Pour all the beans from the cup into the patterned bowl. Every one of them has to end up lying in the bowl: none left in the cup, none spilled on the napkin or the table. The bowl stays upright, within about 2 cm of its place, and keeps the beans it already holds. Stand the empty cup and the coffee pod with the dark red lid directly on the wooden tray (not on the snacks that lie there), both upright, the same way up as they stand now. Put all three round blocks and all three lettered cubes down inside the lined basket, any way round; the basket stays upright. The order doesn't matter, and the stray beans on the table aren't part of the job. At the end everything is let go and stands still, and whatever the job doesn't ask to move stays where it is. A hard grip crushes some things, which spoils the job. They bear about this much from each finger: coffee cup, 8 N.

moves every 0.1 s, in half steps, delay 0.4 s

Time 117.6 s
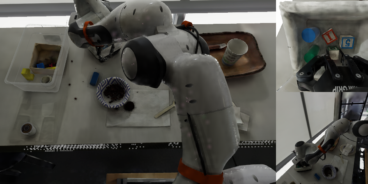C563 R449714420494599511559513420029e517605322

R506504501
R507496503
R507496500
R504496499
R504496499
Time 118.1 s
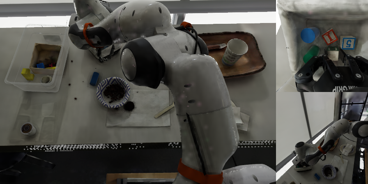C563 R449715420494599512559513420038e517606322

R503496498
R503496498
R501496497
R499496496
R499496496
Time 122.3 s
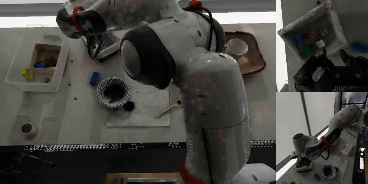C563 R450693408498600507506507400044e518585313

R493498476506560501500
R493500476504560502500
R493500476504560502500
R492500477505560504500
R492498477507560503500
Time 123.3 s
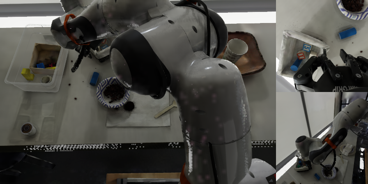C563 R450695395501600504441504420044e515578307

R489500476505560504500
R489498476504558502500
R487498477506558501500
R486498476506558501500
R485498474506560501500
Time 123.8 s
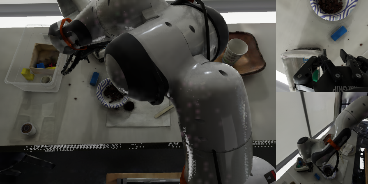C563 R450695388502600501416502447044e513574303

R485498474504560502500
R486498476505558504500
R486506476505558504500
R486514476504558502500
R486532483506544501500
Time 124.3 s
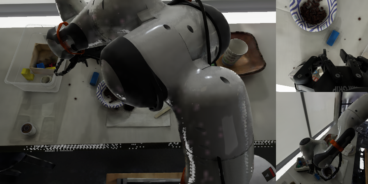C563 R450696381502600498401502484044e512571299

R484542494507530500500
R483546504507518500500
R482544509508512502500
R478542514507508503500
R478540517507506503500
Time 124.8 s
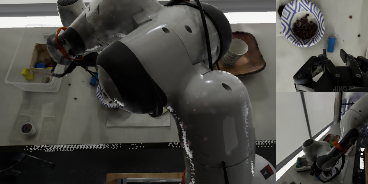C563 R451699375501600497401501515044e511570297

R476536518506504501500
R474534519507504500500
R474532519507504500500
R473532520507504500500
R473528520507502500500
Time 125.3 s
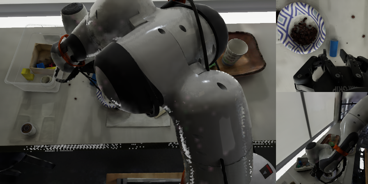C563 R452705373500600497402501519044e510571298

R473522520507502500500
R473518520508502502500
R474514522508502502500
R474512522507500500500
R474512519506500501500
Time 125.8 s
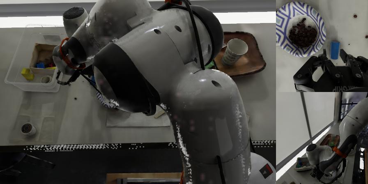C563 R452708373501600497402501521044e509572298

R476512518
R482510517
R490506514
R497502509
R501500504
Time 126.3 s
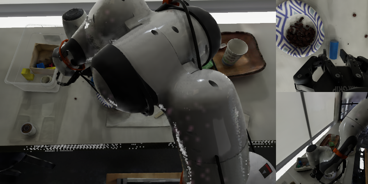C563 R450709374500600499402500521044e508573299

R503498501
R503496498
R505496497
R505496497
R504498495
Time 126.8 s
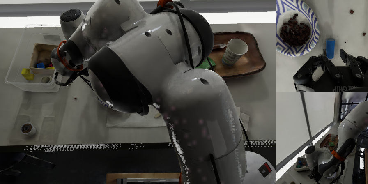C563 R448710376500600500402500522044e507575300

R504498495
R504498495
R505498497
R504498495
R504498495
R504498495
R504498495
R505496497
R503496498
R503496498
R503496498
R503508505
R503520512
R502534513
R500546512
R497558509
R492564510
R488554515
R486540519
R484526520
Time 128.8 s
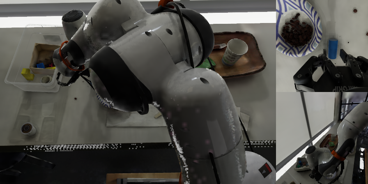C563 R450712376501600499402501522044e507576300

R484518523505500504500
R484516523505500504460
R486516519504500502460
R492516513503500501460
R496510508501500502468
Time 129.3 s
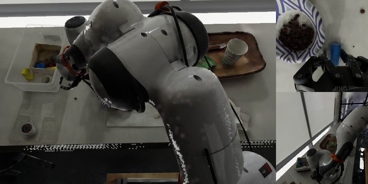C563 R451717375501600498402502522044e506579302

R499508503500500500472
R500508500500500500472
R502508499500500500472
R501508497
R502508496
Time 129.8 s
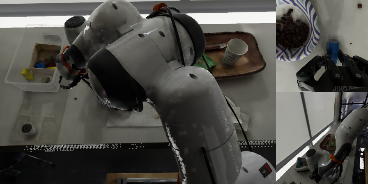C563 R449718377500600500402500522028e505580303

R502508496
R502508496
R504478495
R506446491
R506402491
R508358490
R517336501499488498490
R525330512498480497490
R536374533498466497490
R541422552498456497490
R543466565498450497490
R540492572498448497490
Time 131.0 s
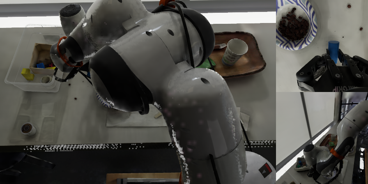C563 R448704381499600502402498520028e508575300

R532504577499446498490
R524508580499444498490
R521506582499444498490
R519502583499444498490
R518502586499446498490
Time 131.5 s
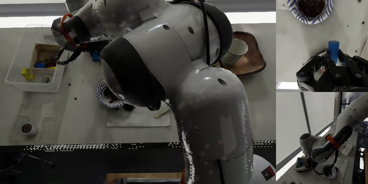C563 R455692393499600504400500493028e513573301

R517502587500446500490
R513520575498452501490
R509532561497462499490
R505538544497470499490
R498526526497480499490
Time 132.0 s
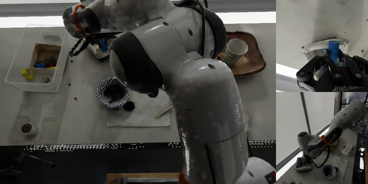C563 R461695411499600506410502457028e515583310

R491522511497486499490
R491514504496492501490
R490512499496494501490
R493510497
R495508496
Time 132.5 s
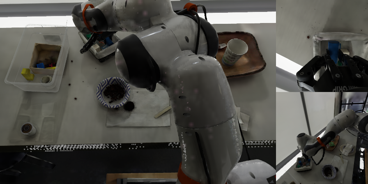C563 R464703420498600507419502442028e516593316

R495506496
R496504498
R496504498
R496502498
R495502496498496501514
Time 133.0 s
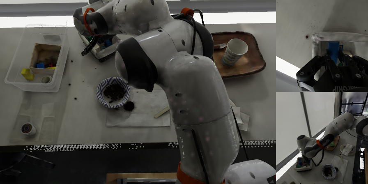C563 R464707421498600506419502441028e515597318

R496502493498496501510
R496502493498496501510
R494498494
R493492497
R494488499
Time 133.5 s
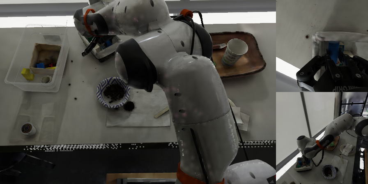C563 R464709421498600506420502441034e515598318

R497490499
R501492497
R502494496
R502496496
R502496496
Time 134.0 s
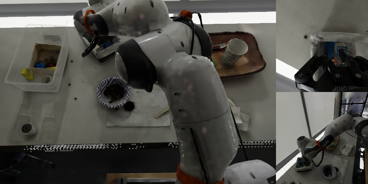C563 R463709421498600506420501440038e515598319

R502496496
R502496496
R502496496
R502496496
R503498493
R503500493
R503500493
R503500493
R502500496
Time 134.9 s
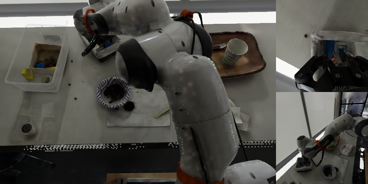C563 R463709421497600506421501439038e515598319

R502500496
hold
hold
hold
hold
hold
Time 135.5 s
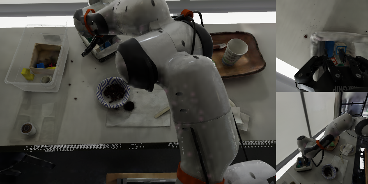C563 R463709420497600505421501439038e515597318

R501470502
R501440502
R503396498
R504362495
R509348477500502500540
R516346458498502501540
R511396459498502504540
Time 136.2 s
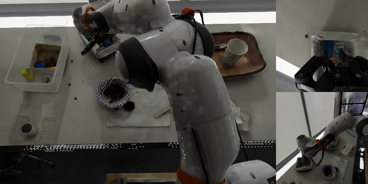C563 R463705420498600505421501439038e516595317

R506444465498502504538
R501486476496502505530
R495510484496502505522
R491514494497502507513
R487510499499502506505
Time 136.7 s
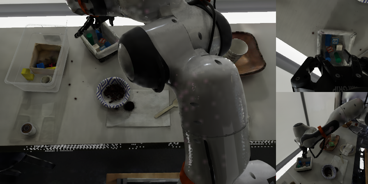C563 R466679418500600507421504439062e518582311

R486504504500502507500
R487500506502502506500
R489500509
R493502507
R496502505
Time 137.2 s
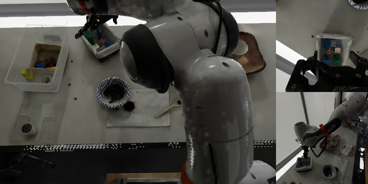C563 R467678415500600505421503439088e519579309

R498504504
R499504503
R499504503
R499504503
hold
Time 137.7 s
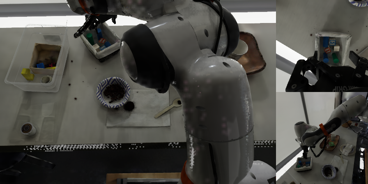C563 R465678416497600506420501440088e519579309

hold
hold
hold
hold
hold
hold
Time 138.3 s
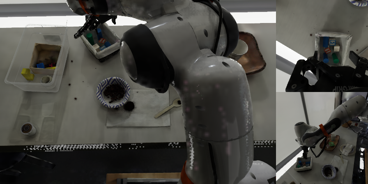C563 R465679416497600506420501440088e519579309

hold
hold
hold
hold
hold
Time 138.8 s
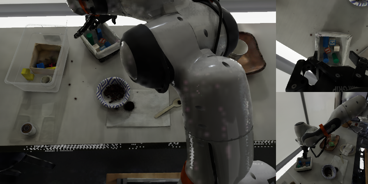C563 R465679416497600506420501440088e519579309

hold
hold
hold
hold
hold
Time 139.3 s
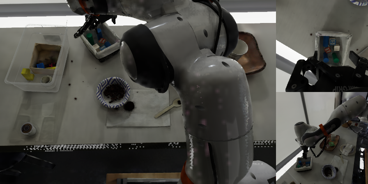C563 R465679416497600506420501440088e519579310

done
